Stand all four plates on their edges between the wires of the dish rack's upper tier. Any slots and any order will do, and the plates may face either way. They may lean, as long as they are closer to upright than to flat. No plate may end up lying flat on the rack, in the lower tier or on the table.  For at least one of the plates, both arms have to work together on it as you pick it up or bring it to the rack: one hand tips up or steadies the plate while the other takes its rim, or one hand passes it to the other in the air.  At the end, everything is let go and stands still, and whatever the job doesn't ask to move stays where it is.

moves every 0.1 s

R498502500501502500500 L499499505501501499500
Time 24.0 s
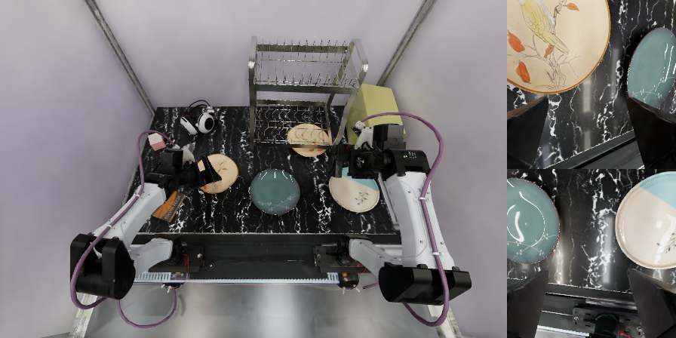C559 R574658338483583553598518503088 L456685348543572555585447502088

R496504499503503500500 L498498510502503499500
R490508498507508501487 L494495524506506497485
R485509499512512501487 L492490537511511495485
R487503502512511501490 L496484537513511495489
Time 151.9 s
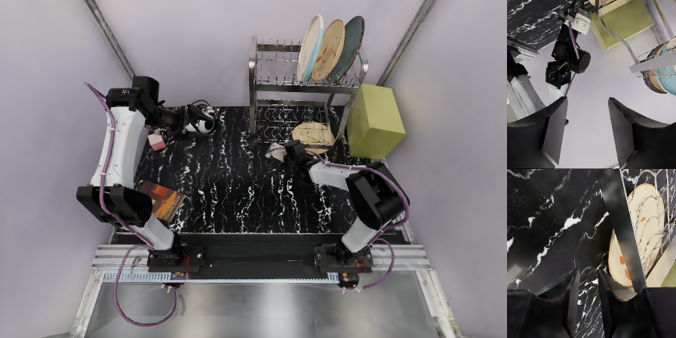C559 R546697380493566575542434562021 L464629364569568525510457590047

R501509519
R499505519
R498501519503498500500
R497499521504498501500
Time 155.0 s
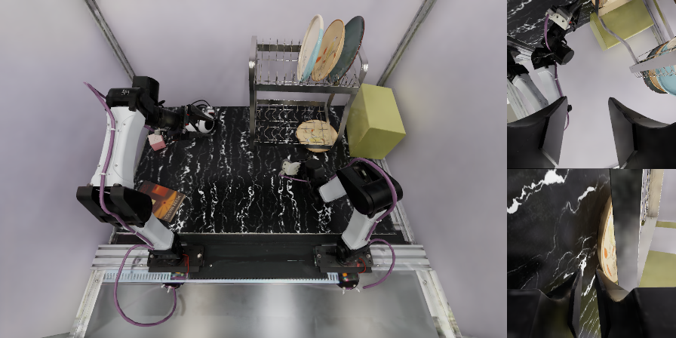C559 R561703382489541590519412543015 L464629364569568525510457590047

R507496517510495497500
R504498514506496498500
R500495515505497500500
R498494514504498501500
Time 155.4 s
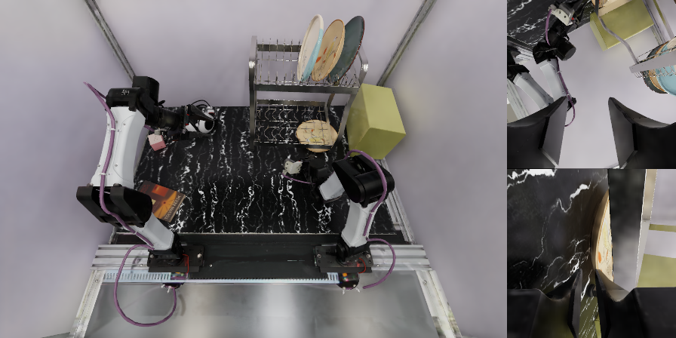C559 R563704386488537592516409539015 L464629364569568525510457590047

R499496511503498501500
R501500508
R502502507
R502502507
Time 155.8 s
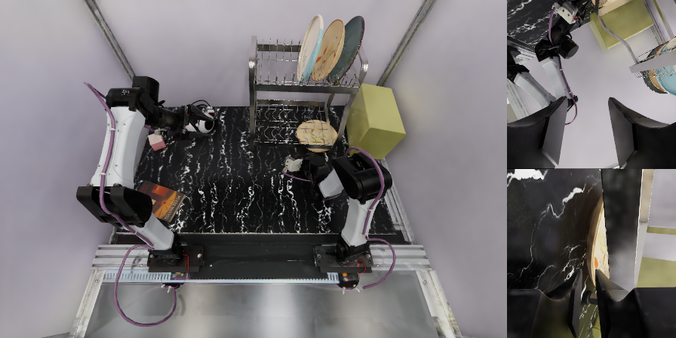C559 R563704389487536592516409538015 L464629364569568525510457590047

R501501507
R500499505
R500499503
hold
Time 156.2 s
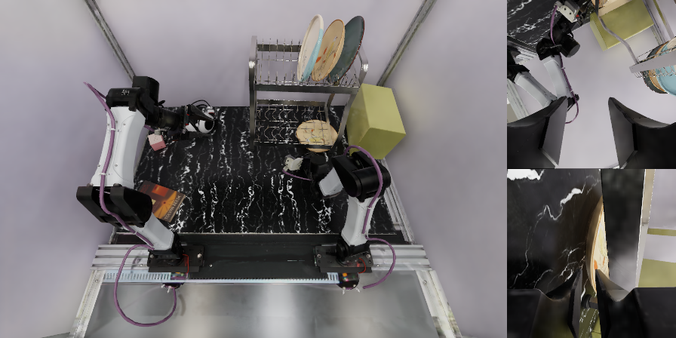C559 R564705391487536592516409538015 L464629364569568525510457590047

hold
hold
R502499501499500501500
R504499502498500501500
R506501505497500502500
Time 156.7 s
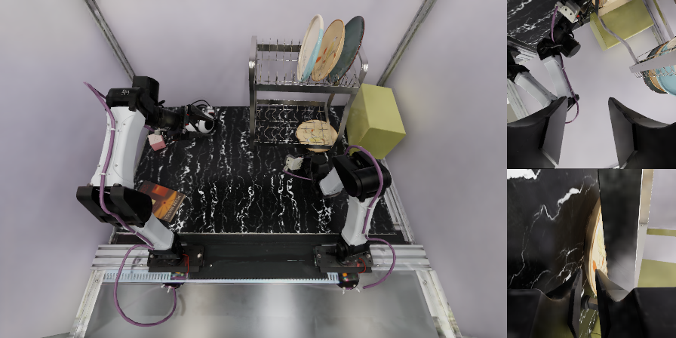C559 R564705392487536592516409538015 L464629364569568525510457590047

R508503508495500502500
R506505508495500501500
R505508508494500501500
R503510506494499500500
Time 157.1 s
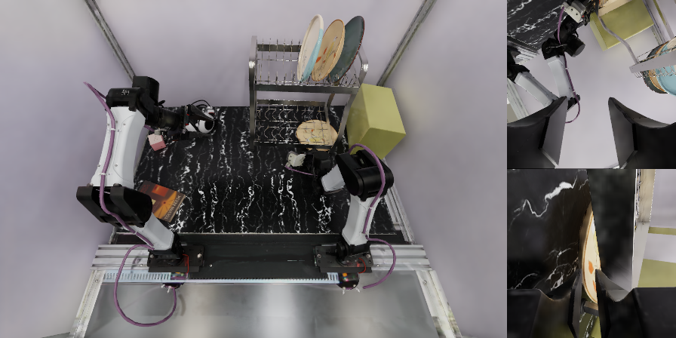C559 R567705395487537592517410539015 L464629364569568525510457590047

R503511506495499500500
R504510506496499500500
R503509505497500500500
R502507504
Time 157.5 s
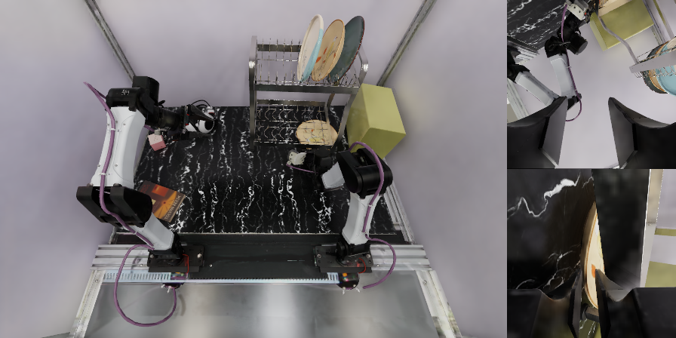C559 R568707397486539591518411541015 L464629364569568525510457590047

R501506503
R501505502
R501504502
R501503501498500500484
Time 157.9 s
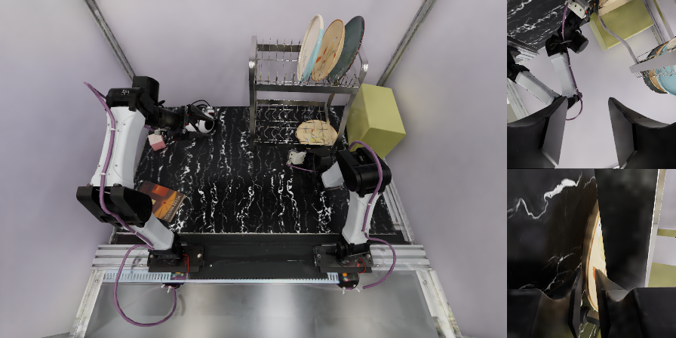C559 R568708398486540591518411542015 L464629364569568525510457590047

R501503500498500500484
R500502499498500500491
R501500500499500500493
R501500500499500500493
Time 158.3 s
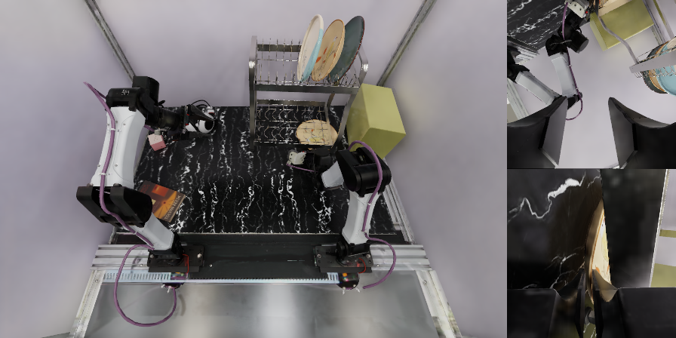C559 R568708398486541590518411543007 L464629364569568525510457590047

R501500500499500500493
R497500495
R492499491499501500493
R484499482497502502493
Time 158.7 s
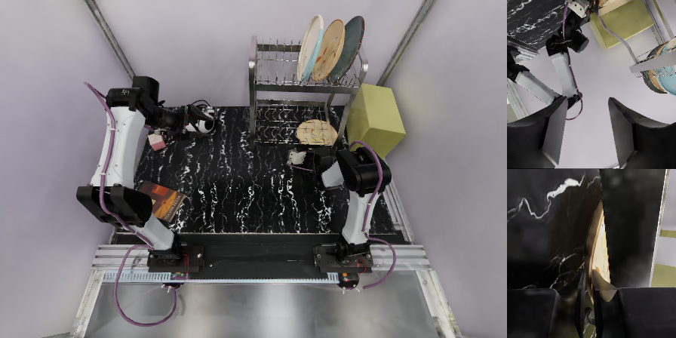C559 R568708398486541590518411543007 L464629364569568525510457590047

R478498473494504503493
R470498464491504505493
R468498458489505506493
R473498458488507507494
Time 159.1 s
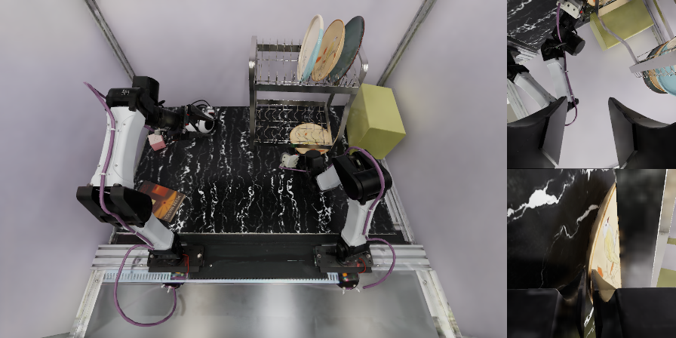C559 R558708391485548586520416550006 L464629364569568525510457590047

R477499460489509507494
R478499460490510507494
R477501457490510506495
R475503455492510505495
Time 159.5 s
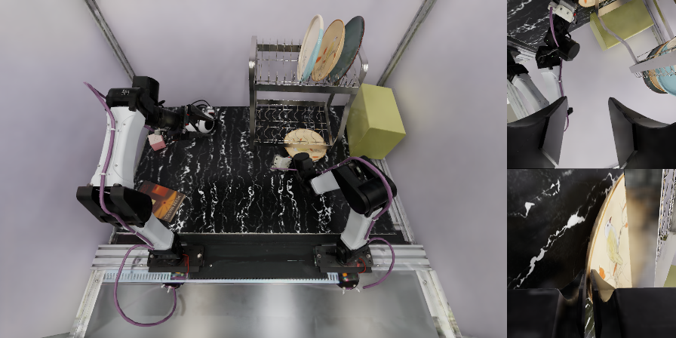C559 R549707382487554583526421556006 L464629364569568525510457590047

R476504453494510504495
R477505453496510502495
R479505453497510501495
R480504454498511501495
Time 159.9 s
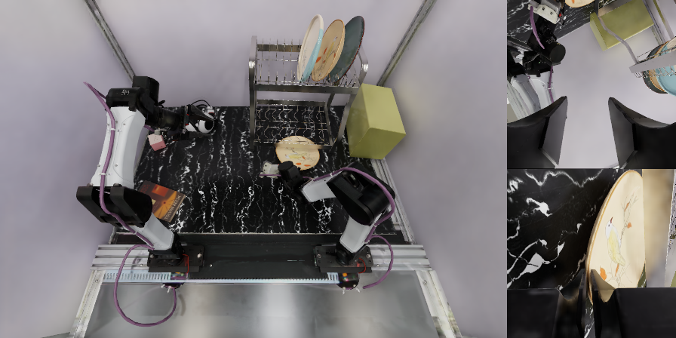C559 R538707372489556582530423556006 L464629364569568525510457590047

R480504453498511500495
R491504464498510500495
R490503466498510500495
R487502466498510500495
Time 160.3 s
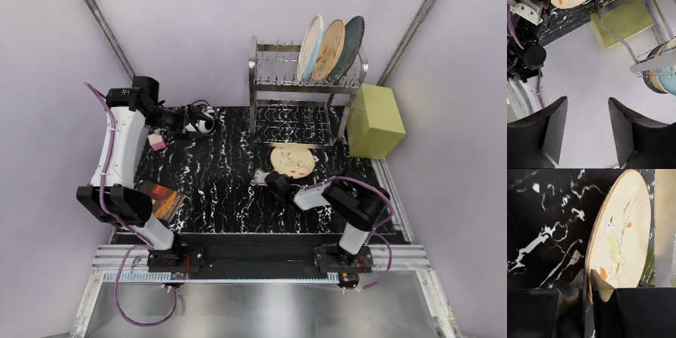C559 R531707363494556583533423554006 L464629364569568525510457590047

R490502470498508500495
R485503465498507500495
R484503465499509500495
R489503471499509499495
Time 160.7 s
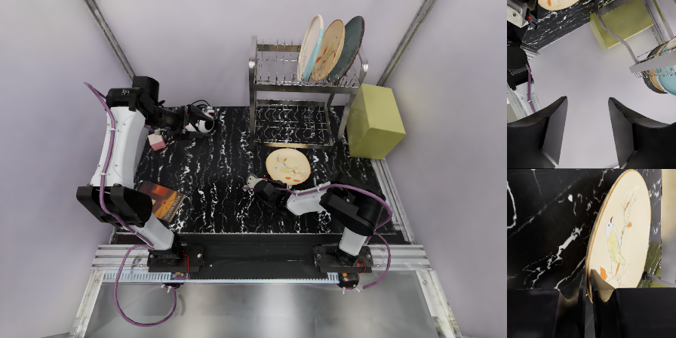C559 R523706354496556583536424554006 L464629364569568525510457590047

R486504469499508499495
R488505469500509498495
R493505473500509497495
R495506475500507497495
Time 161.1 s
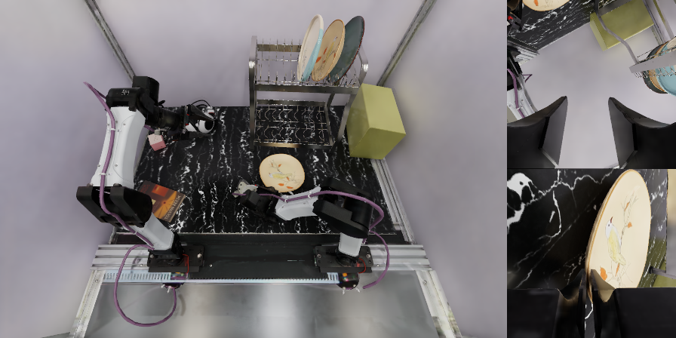C559 R516706348499557582538424553006 L464629364569568525510457590047

R504505484500506498518
R509505490500505498518
R510505493500504497517
R508503494501503497500
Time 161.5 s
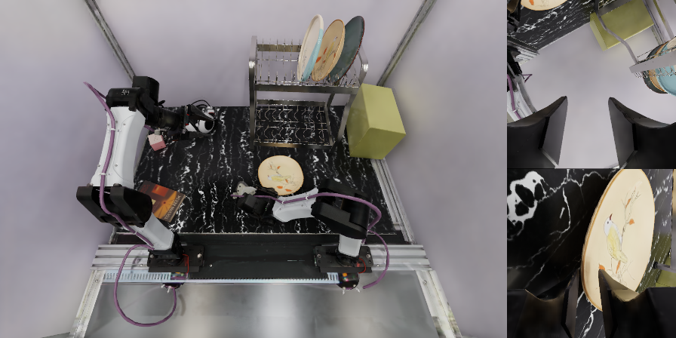C559 R515707345500558582540425552023 L464629364569568525510457590047

R508502495501503497500
R507502495502502497500
R506501496502502497500
R503498494502502497500
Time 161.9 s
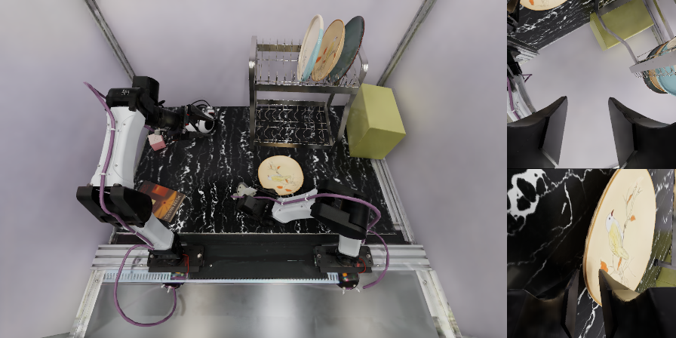C559 R516707344502557582540424552023 L464629364569568525510457590047

R500494492501501497500
R492485489502501500500
R485476487503500504500
R481470494506501511500
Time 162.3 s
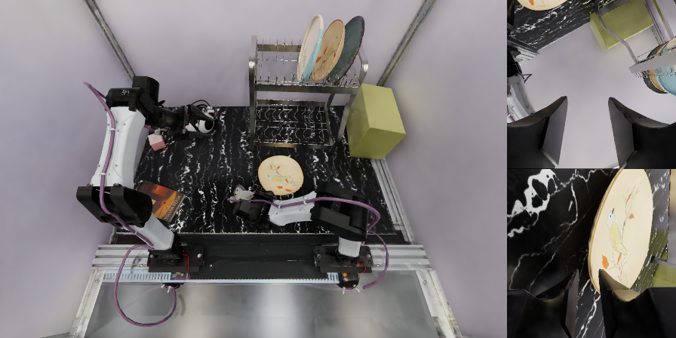C559 R513705340502556583539424551023 L464629364569568525510457590047

R481466502509501516500
R479460514512502522505
R473454523514501527505
R471454530515501529505
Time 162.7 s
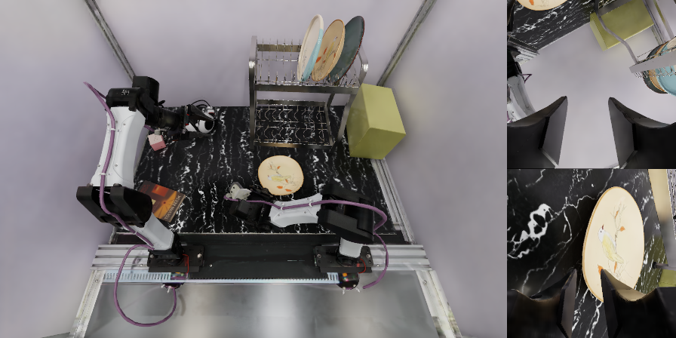C559 R506698342494549587552427545027 L464629364569568525510457590047

R473455534516501528500
R479461536516501528500
R482465536516501528500
R488480530514500524500
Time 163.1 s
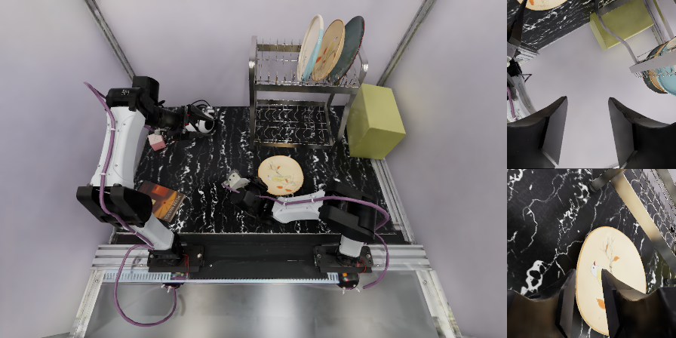C559 R500690351486534593570437534029 L464629364569568525510457590047

R492493526512499521500
R496509519509498514500
R500517514505498508500
R500515510504497505500
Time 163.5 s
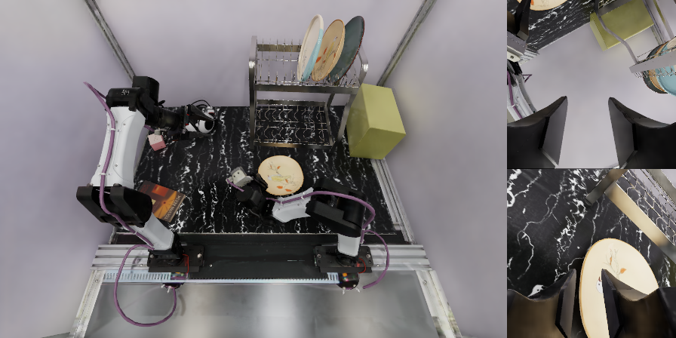C559 R499693356485526595578444528029 L464629364569568525510457590047

R499509508503496505500
R499506506503496504500
R501506505502496502500
R501507505501496501500
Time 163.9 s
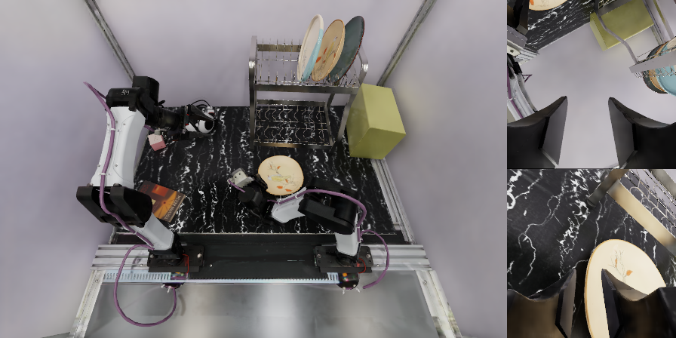C559 R499696358484524596580446527029 L464629364569568525510457590047

R503508505501496501500
R503510505500496500500
R504510504500496500500
R503507503500496500500
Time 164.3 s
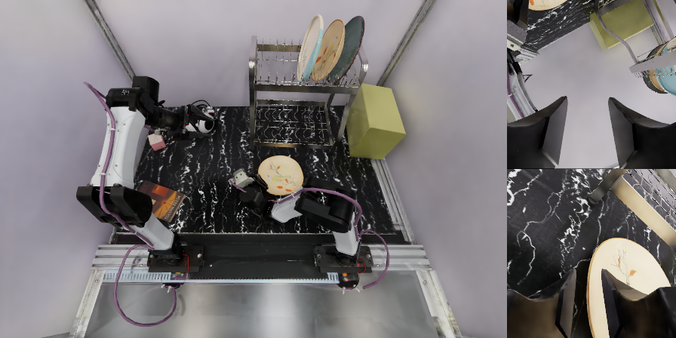C559 R499698358483524596580446527029 L464629364569568525510457590047

R502504502501497500500
R502502502501497500500
R502501502501497500500
R502501502501497499500
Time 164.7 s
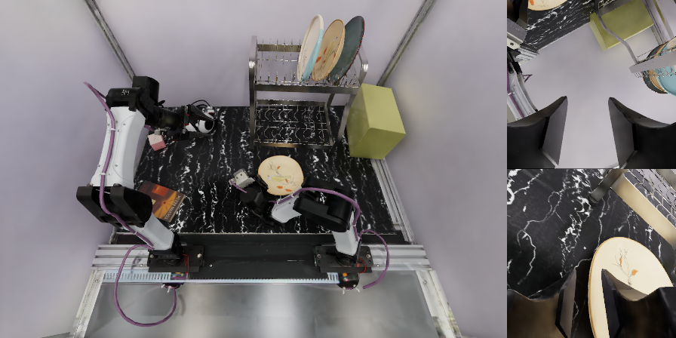C559 R499699359483523596580447527029 L464629364569568525510457590047

R502500502501497499500
R502500502500497499500
hold
hold
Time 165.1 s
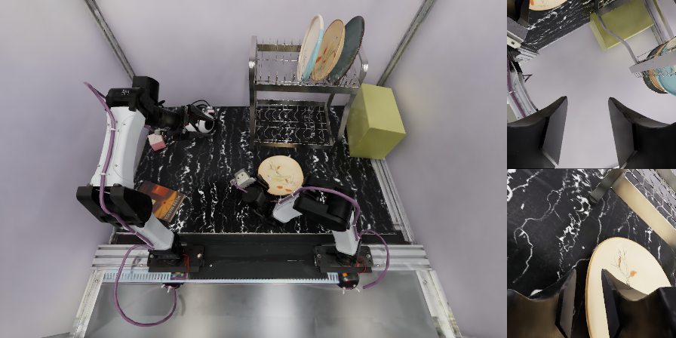C559 R500699359481524595579446529029 L464629364569568525510457590047

R498499500
R499498499
R499498499
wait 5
R503497504
R505496507
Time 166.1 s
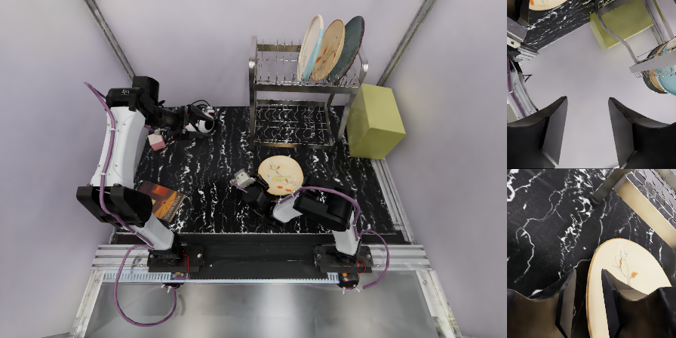C559 R500699359480524595579446530029 L464629364569568525510457590047

R506499508
R507503509
R507510507
R507516505
